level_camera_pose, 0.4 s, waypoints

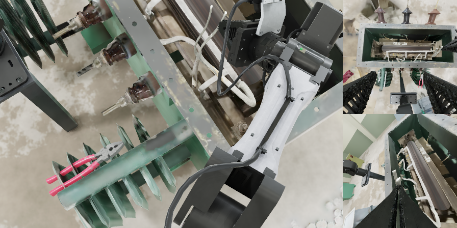R 94 911 335, -60 55 58, 79 55 28, 5. L -138 705 513, 40 89 23, 53 -2 -85, 94. Camera 1862, 0 98 19, 100 0 0
R524728334440555558579555528005 L466676378540589523553498415094

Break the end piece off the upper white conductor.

R534729328444542571574564521000 L465676378
